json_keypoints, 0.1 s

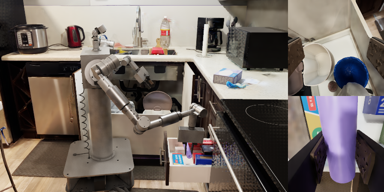R 486 -424 537, -5 1 -100, 98 -20 -5, 28. L 376 334 732, 62 -13 -77, -43 -88 -20, 75. Camera 25 -1707 1390, 14 93 -34, 99 -14 0
{"right": {"points": [491.3, -424.4, 656.5, 462.0, -419.0, 537.8, 509.0, -428.4, 535.5]}, "left": {"points": [301.4, 349.3, 824.3, 355.7, 291.7, 722.3, 396.9, 375.5, 741.4]}}

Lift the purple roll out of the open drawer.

{"right": {"points": [486.4, -391.9, 710.8, 464.0, -387.1, 591.6, 499.9, -393.4, 590.2]}, "left": {"points": [307.1, 305.1, 830.8, 355.0, 244.0, 728.1, 410.9, 313.2, 755.2]}}
